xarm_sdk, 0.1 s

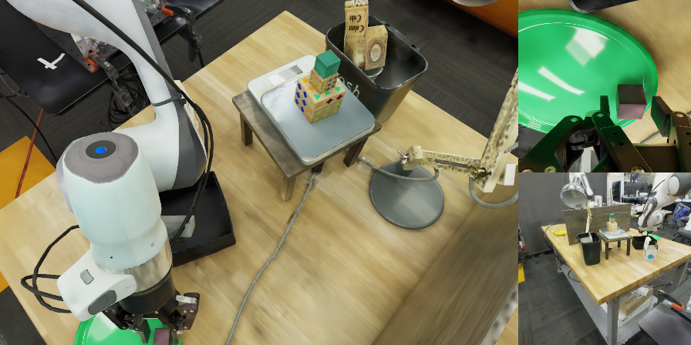R 732 -412 33, 30 -34 -89, 75 66 0, 45. Camera 852 -312 618, -30 34 -89, 75 66 0
arm.set_servo_cartesian([732.2, -412.5, 33.2, -179.8, 27.3, 131.8])
arm.set_gripper_position(434)

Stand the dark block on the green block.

arm.set_servo_cartesian([730.9, -412.4, 32.0, -179.7, 26.9, 131.8])
arm.set_gripper_position(47)
